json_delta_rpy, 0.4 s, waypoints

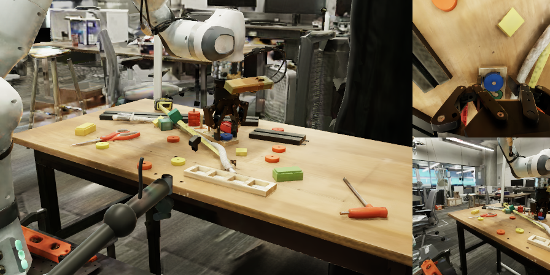R 669 -103 22, 0 0 -100, -93 36 0, 51. Camera -446 -809 437, 78 54 -30, 57 -82 0

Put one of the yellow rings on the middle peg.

{"arm": {"position": {"x": -10.6, "y": 1.6, "z": 51.0}, "grip": 0.61}}
